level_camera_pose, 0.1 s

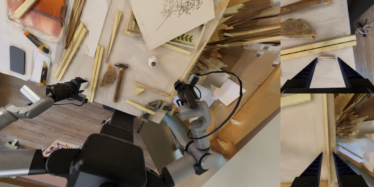R 267 753 -255, 10 97 22, 90 1 -44, 36. L -352 745 -283, 35 92 -20, -49 0 -87, 73. Camera 769, 1 91 -41, 100 -1 0
R567688186510597522590501456036 L412686179535592480451500413073

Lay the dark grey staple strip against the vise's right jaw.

L411688179535592480451500413072
